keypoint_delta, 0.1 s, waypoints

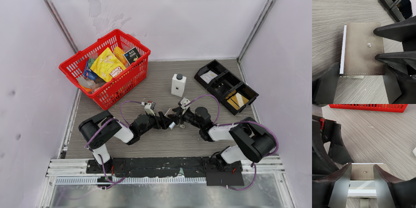R 61 850 436, -81 17 56, 57 2 82, 41. L 28 892 416, 71 28 64, 64 -64 -43, 75. Camera 952, -3 86 50, 100 3 0

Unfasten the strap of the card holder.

R501500499498503497504504504 L497503500494510503508494493
